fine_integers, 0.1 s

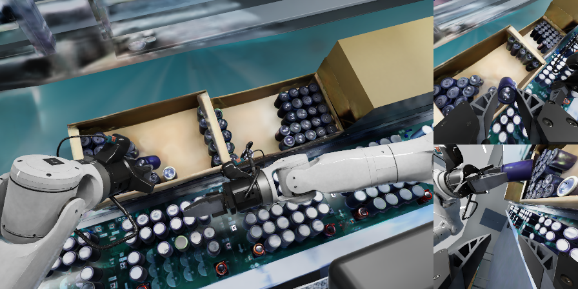R 255 141 223, 2 100 -4, 40 -5 -92, 51. L 376 212 271, 43 -40 -81, -67 -74 1, 35. Camera 98 129 834, 44 -14 -89, -31 -95 0
25462,14135,22298,-15942,-3134,-3313,5101,37551,21232,27132,26014,-10010,8323,3489

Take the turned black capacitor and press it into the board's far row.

26027,13571,22658,-15458,-1560,-2863,5170,36510,20472,27599,24659,-11675,8900,0
